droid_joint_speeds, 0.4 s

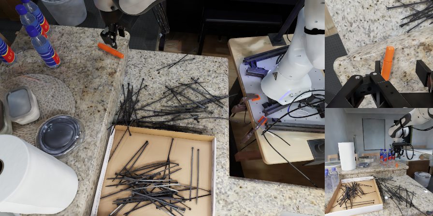R joints -10 25 0 -85 -2 112 21, 683 -130 225, 3 -4 -100, 50 87 -2, 56. Camera 586 486 841, -5 -45 -89, -99 12 -1

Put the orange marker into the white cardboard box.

[-0.03, 0.14, -0.04, 0.25, 0.01, -0.12, 0.13, 0.37]
